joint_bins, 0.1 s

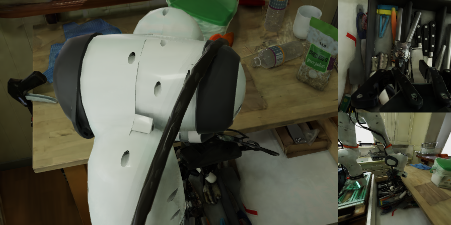R joints -5 11 -18 -145 1 143 -32, 357 -171 -51, -23 4 -97, -13 99 7, 44. Camera -190 2 860, 66 -13 -74, -19 -98 0

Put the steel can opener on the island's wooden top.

128 128 128 128 128 128 128 128
